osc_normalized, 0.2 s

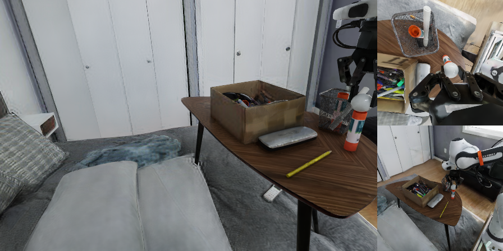R 382 -52 134, -2 0 -100, -98 -20 2, 42. Camera 35 478 319, 87 -26 -42, -31 -95 -5

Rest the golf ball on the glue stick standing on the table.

[0.000, -0.001, -0.007, -0.003, -0.011, 0.002, 0.97]
